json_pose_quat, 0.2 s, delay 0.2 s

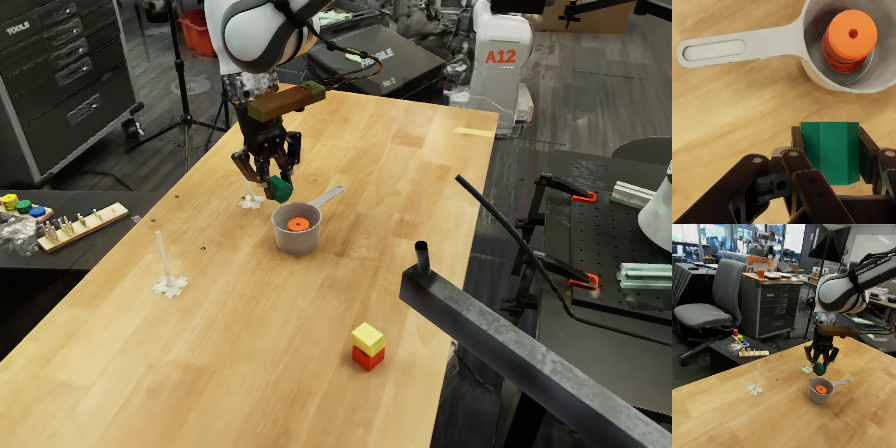R 664 76 65, -28 18 -94, 45 89 3, 38. Camera 280 808 639, 27 -73 -62, -94 -35 0
{"arm": {"position": [0.664, 0.076, 0.065], "rotation": [0.160, -0.226, -0.959, -0.055], "gripper": 0.038}}

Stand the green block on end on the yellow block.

{"arm": {"position": [0.617, 0.113, 0.153], "rotation": [0.049, -0.031, -0.986, -0.158], "gripper": 0.000}}
